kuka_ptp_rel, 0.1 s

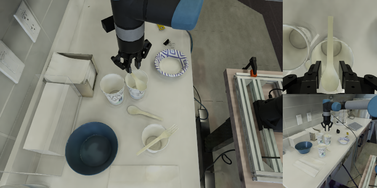R joints -195 -71 77 -96 -90 38, 642 -29 184, -1 0 -100, -80 -61 1, 26. Camera 591 331 685, 3 -46 -89, -100 -7 0

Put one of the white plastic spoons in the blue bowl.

PTP_REL {A1 0.00, A2 0.17, A3 0.85, A4 -1.02, A5 0.00, A6 -0.01}
GRIP(25.6)
